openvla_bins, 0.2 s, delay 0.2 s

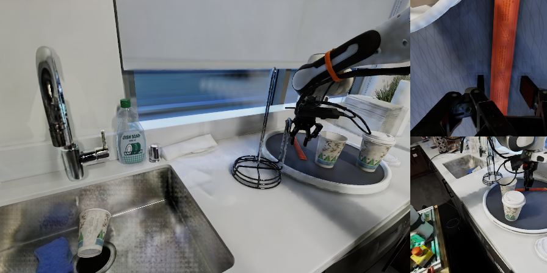R 393 27 832, -4 91 41, -98 -11 16, 44. Camera 392, 5 -91 -41

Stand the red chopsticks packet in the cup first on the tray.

128 130 129 128 128 128 133
